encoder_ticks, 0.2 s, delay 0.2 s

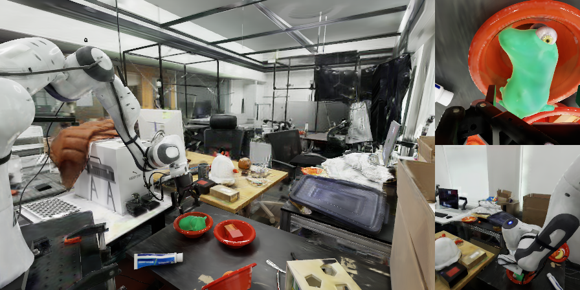R joints 56 62 -30 -101 14 149 101, 565 213 103, 7 -33 -94, 97 23 0, 87. Camera 168 -564 577, 56 80 -20, 82 -57 0
2687,2748,1703,897,2203,3743,3201,87

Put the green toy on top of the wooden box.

2649,2824,1726,961,2208,3758,3221,88
